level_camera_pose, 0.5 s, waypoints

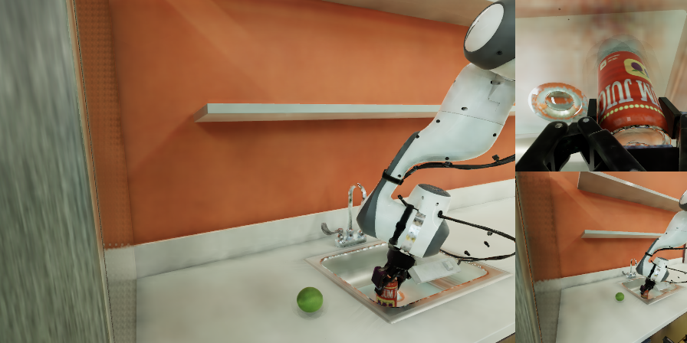R 357 466 768, -14 93 34, -93 0 -37, 57. Camera 434, -1 14 99, 100 4 0
R589617442486593534407500463057

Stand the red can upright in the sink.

R589620442486593534407500463017
